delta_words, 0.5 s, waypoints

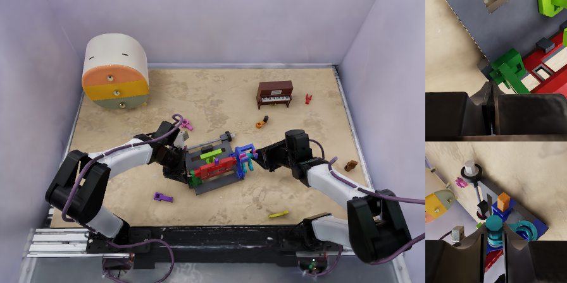R 154 881 440, -44 69 57, 24 70 -67, 18. L -89 925 367, 45 89 7, 89 -45 -7, 0. Camera 966, 0 87 49, 100 0 0

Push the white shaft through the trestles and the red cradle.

R left 16 up 5 near 13 tipnear 2 ccw 4 tipleft 3 close 18 L right 20 up 14 away 16 tipaway 4 tipright 5
